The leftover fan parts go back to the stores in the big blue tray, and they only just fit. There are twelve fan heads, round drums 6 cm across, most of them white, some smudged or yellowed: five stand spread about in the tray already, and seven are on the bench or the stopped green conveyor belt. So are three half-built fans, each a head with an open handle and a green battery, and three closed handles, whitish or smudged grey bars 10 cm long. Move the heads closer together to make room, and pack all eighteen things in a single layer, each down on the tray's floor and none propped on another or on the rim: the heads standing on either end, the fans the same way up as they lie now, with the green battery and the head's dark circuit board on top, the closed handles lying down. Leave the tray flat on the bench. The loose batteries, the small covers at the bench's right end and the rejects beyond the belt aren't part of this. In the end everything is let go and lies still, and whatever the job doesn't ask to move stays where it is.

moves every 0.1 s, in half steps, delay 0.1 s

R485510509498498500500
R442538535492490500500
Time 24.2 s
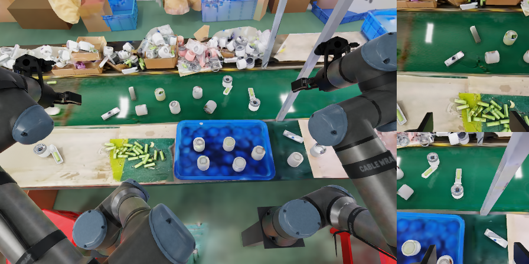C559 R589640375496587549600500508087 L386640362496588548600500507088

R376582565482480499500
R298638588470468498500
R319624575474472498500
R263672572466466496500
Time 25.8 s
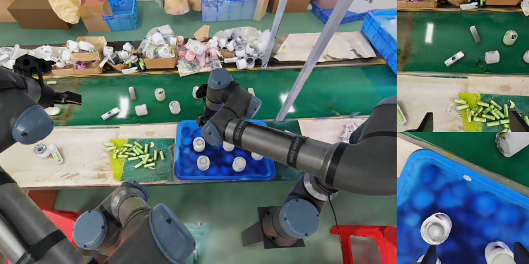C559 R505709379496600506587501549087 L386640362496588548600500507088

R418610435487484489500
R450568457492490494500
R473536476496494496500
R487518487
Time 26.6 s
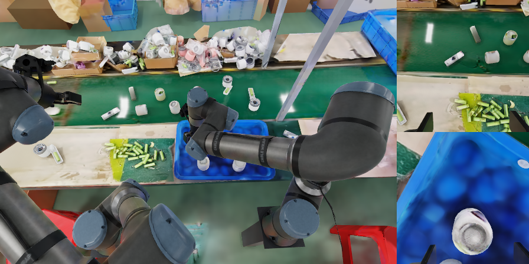C559 R495723371501600500583500555087 L386640362496588548600500507088

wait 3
R500522502
R498566504
R500590504
R502582502
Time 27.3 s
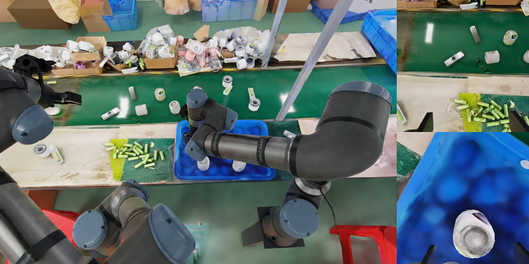C559 R494727371500600500583500555087 L386640362496588548600500507088

R502560502
R504536500
R502518500
R504510500
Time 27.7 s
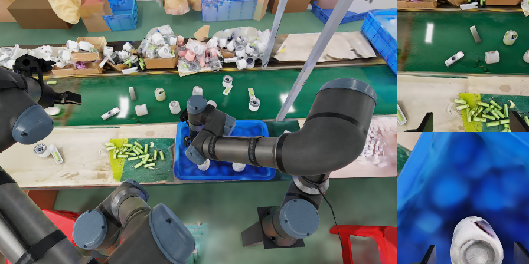C559 R494734372500600500583500555087 L386640362496588548600500507088

R502504500
hold
hold
hold
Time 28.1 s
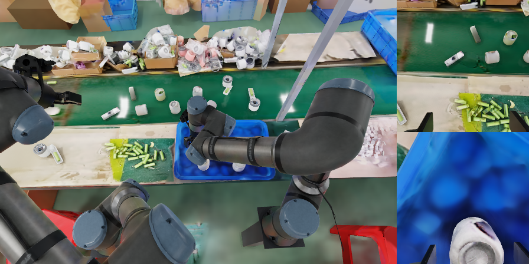C559 R495735372500600500583500555087 L386640362496588548600500507088

hold
R502500500500500500460
R502498500500500500460
R500498500500500500460
hold
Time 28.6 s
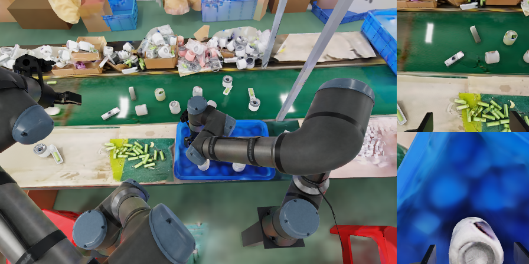C559 R495735372501600500583500555079 L386640362496588548600500507088

R500498500500500502460
R498498500500500502476
R498486500500500502482
R498474500500500500482
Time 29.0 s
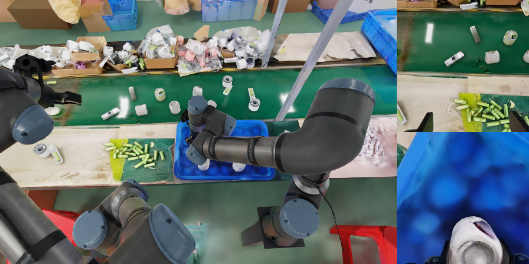C559 R495734372500600500583500555057 L386640362496588548600500507088

R498464500500500500482
R498456500
R498452500
R500456500
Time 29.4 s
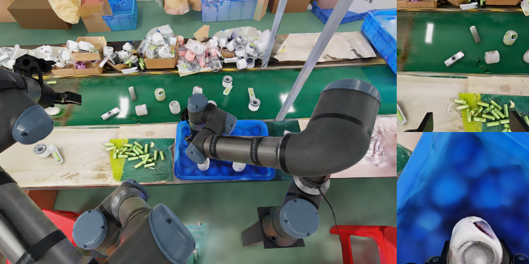C559 R495730372500600500583500555057 L386640362496588548600500507088

R500456500
R500456500
R498454500
R498452500
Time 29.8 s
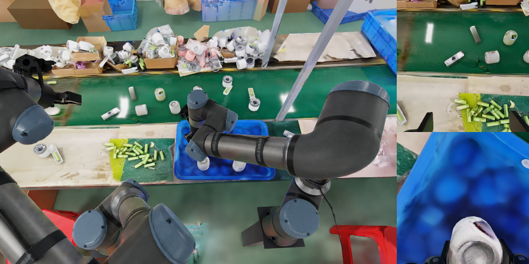C559 R495725372500600500583500555057 L386640362496588548600500507088

R498450500
R498454500
R498466500
R498478500
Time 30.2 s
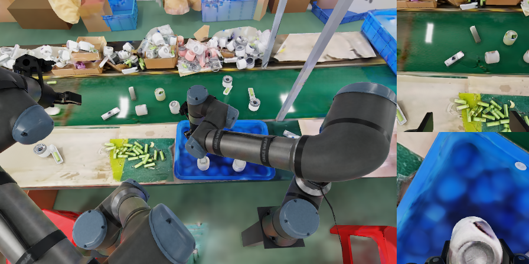C559 R495719372500600500583500555057 L386640362496588548600500507088

R498488500
R498494500
hold
hold
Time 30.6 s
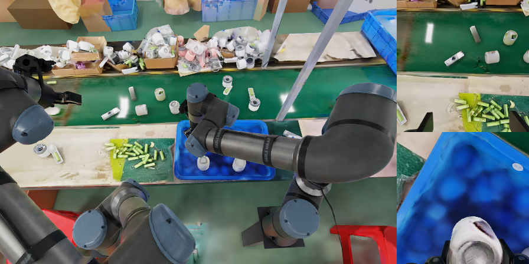C559 R495718372500600500583500555057 L386640362496588548600500507088

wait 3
R516500507500508500490
R557498519500528500490
R616496537500556500490
R681494549500586500490
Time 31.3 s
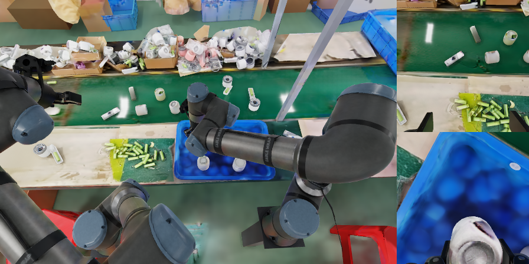C559 R498717373500600500587500550057 L386640362496588548600500507088

R733494550500610500490
R696496538500592500490
R713498527500600500490
R712500513500602500490
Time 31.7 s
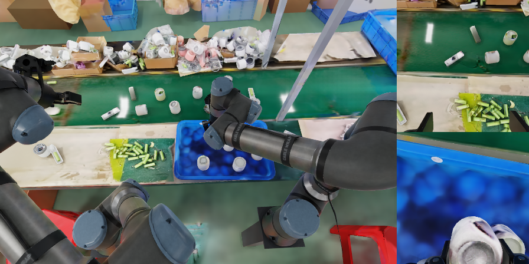C559 R522717379500600500599500512057 L386640362496588548600500507088

R706502502500600500490
R673502494500584500490
R621504493500558500490
R573502492500536500490
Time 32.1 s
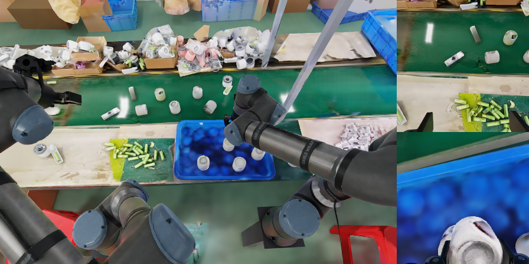C559 R545717379500600500597500474057 L386640362496588548600500507088

R538502494500518500490
R520502497500510500490
R510502499
R506500498
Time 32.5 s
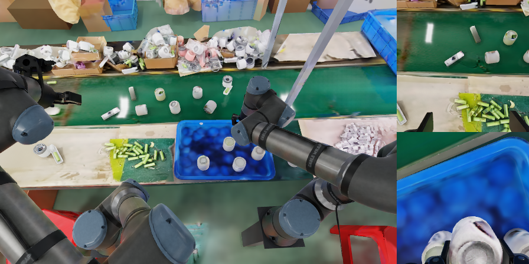C559 R549717379500600500594500466057 L386640362496588548600500507088

hold
hold
hold
hold
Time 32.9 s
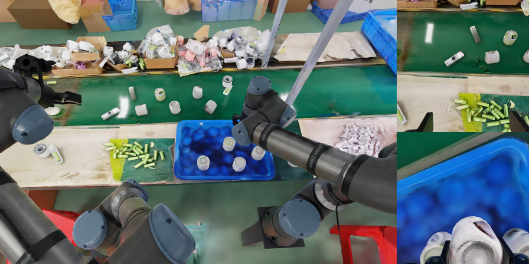C559 R550717379500600500594500466057 L386640362496588548600500507088

hold
R498514500
R498524500
R500536500
R500542500
R500544500
R500542500
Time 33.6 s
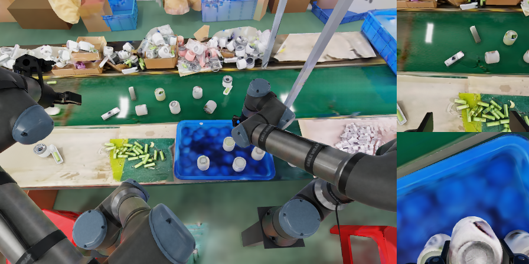C559 R550721379500600500594500466057 L386640362496588548600500507088

R500538500
R500534500
R500532500
R500530500
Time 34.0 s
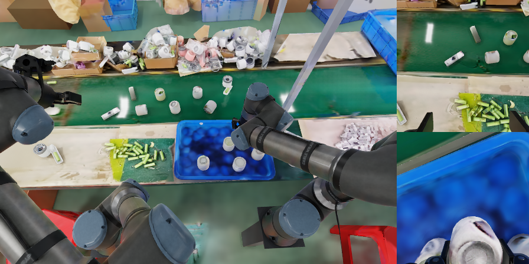C559 R550725378500600500594500466057 L386640362496588548600500507088

R500526500
R500524500
R498522500
R498520502
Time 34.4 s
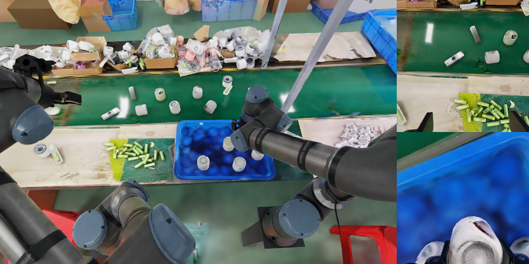C559 R550728378500600500594500466057 L386640362496588548600500507088

R498518502
R498516502
R500516500
R500514500
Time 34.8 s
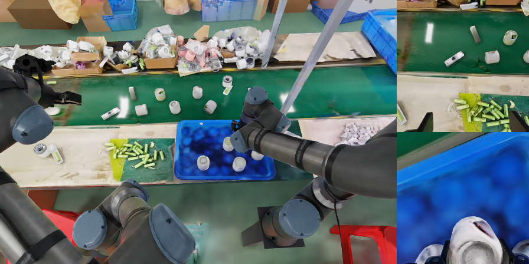C559 R550730379500600500594500466057 L386640362496588548600500507088

R500512500
R500512500
R500510500
R500510500
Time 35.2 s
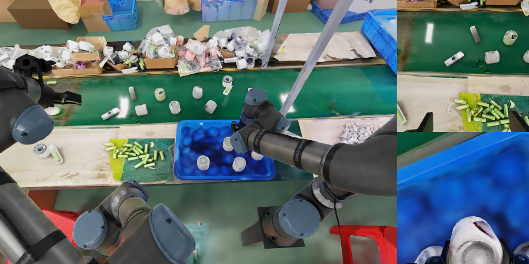C559 R550732378500600500594500466057 L386640362496588548600500507088

R498510500
R498510500
R498510502
R498510502
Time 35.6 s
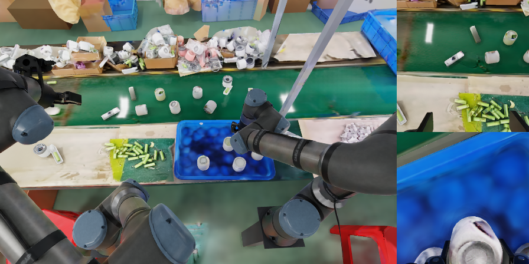C559 R550733378500600500594500466057 L386640362496588548600500507088

R500510502
R500510500
R500508500
R500506500
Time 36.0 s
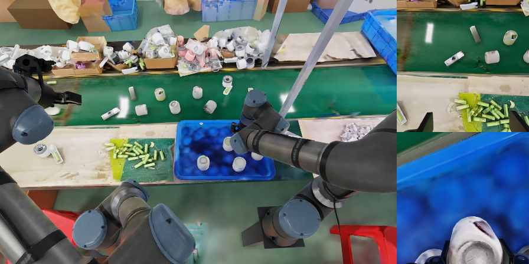C559 R550734379500600500594500466057 L386640362496588548600500507088

R500504500
hold
hold
hold
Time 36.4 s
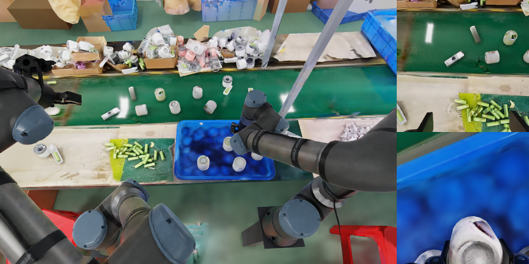C559 R550734379500600500594500466057 L386640362496588548600500507088

hold
R500500500500498500514
R500500500500498500514
R500488500500500500514
R500476500500500500514
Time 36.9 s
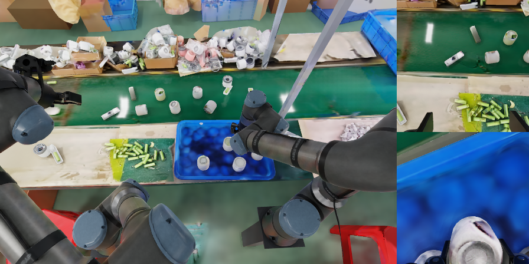C559 R550734379500600500594500466057 L386640362496588548600500507088

R500464500500500500514
R498454502
R498450502
R498450502
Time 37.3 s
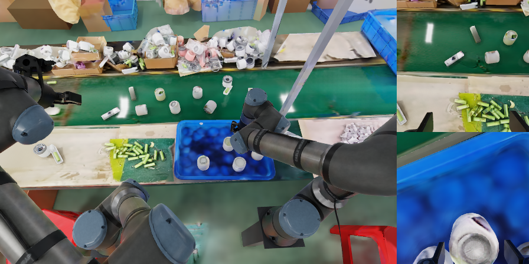C559 R550730378500600500594500466070 L386640362496588548600500507088

R498460500
R500472500
R500482500
R500490500
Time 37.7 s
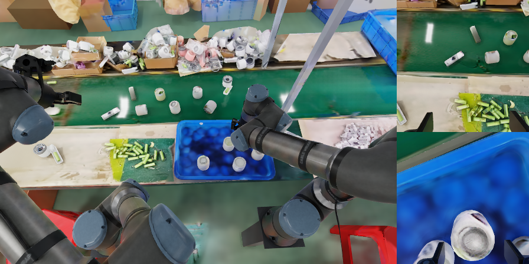C559 R550726378500600500594500466070 L386640362496588548600500507088

R498494500
R498496502
hold
hold
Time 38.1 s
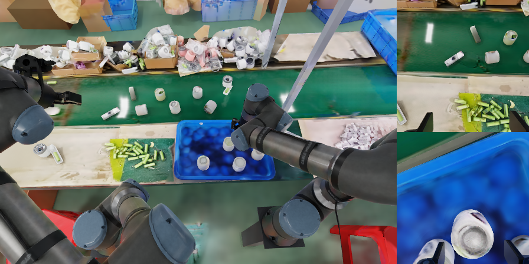C559 R550725378500600500594500466070 L386640362496588548600500507088

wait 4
R484500493500496500500
R443500481500484500500
R386498455500466500500
R326496423500448500500
R280492389500432500500
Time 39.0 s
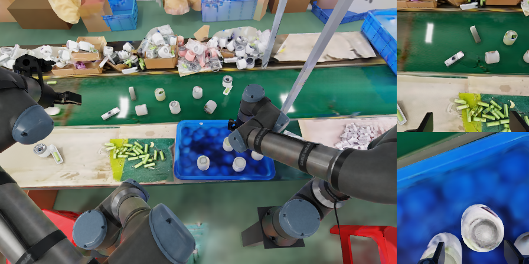C559 R541725376500600500597500474070 L386640362496588548600500507088

R317494403500442500500
R309492378500438500500
R318492363500436500500
R328492356500438500500
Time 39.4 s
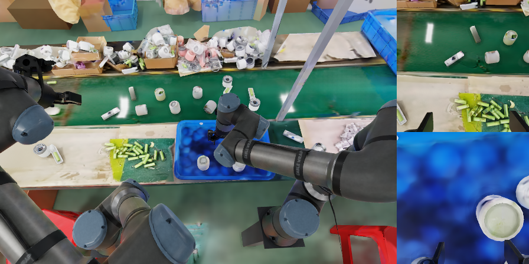C559 R517724363500600500600500500070 L386640362496588548600500507088

R361494372500448500500
R405496406500464500500
R445498443500478500500
R472498468500488500500
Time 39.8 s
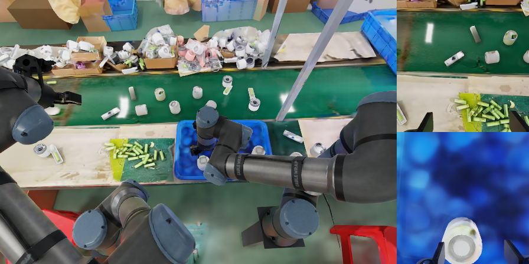C559 R502724349500600500598500520070 L386640362496588548600500507088

R487498485
R494498494
hold
hold
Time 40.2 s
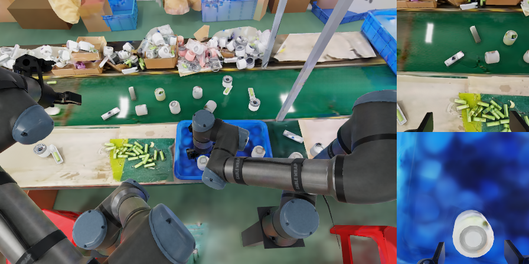C559 R500723347500600500597500523070 L386640362496588548600500507088

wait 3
R500524502
R502566502
R504590502
R506580500
R506558500
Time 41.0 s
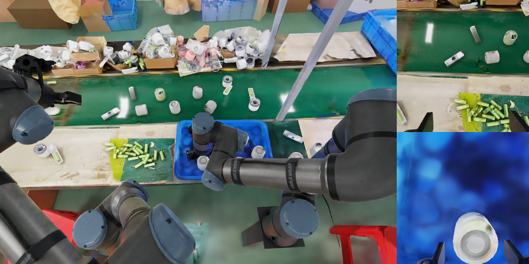C559 R500730347500600500597500523070 L386640362496588548600500507088

R504534500
R502518500
R502510500
R502506500
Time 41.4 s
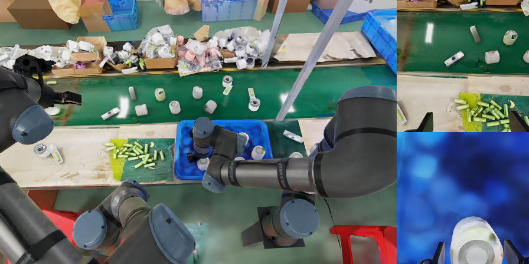C559 R500734347500600500597500523070 L386640362496588548600500507088

hold
hold
hold
hold
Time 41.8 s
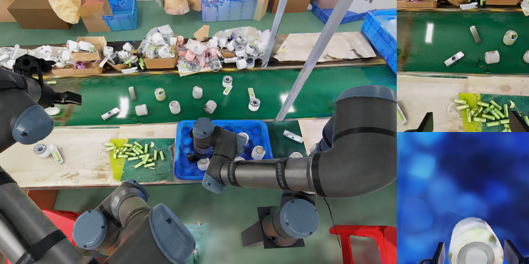C559 R500735347500600500597500523070 L386640362496588548600500507088

hold
hold
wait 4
R500500500500500500468
R500500500500500500468
